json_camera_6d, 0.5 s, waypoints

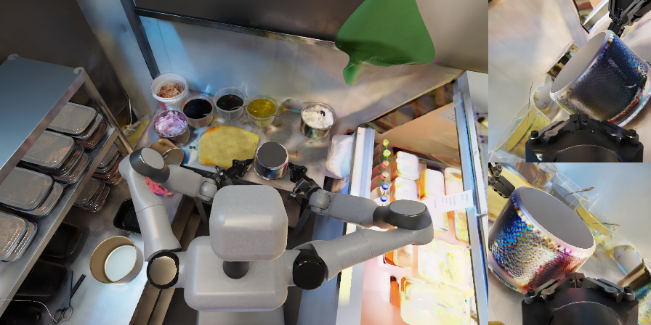R 217 -1 1359, -33 -55 77, 62 -74 -27, 0. L 47 -19 1373, 73 -46 51, 34 89 32, 0. Camera 1243, 0 -50 -86
{"right": {"position": [0.217, -0.001, 1.359], "rotation": [-0.716, -0.389, -0.579, 0.617, -0.741, -0.266], "gripper": 0.000}, "left": {"position": [0.047, -0.019, 1.373], "rotation": [0.594, 0.063, -0.802, 0.335, 0.887, 0.318], "gripper": 0.000}}

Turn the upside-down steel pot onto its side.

{"right": {"position": [0.210, -0.013, 1.334], "rotation": [-0.693, -0.439, -0.572, 0.624, -0.762, -0.172], "gripper": 0.000}, "left": {"position": [0.051, -0.029, 1.348], "rotation": [0.590, -0.013, -0.808, 0.329, 0.917, 0.226], "gripper": 0.000}}
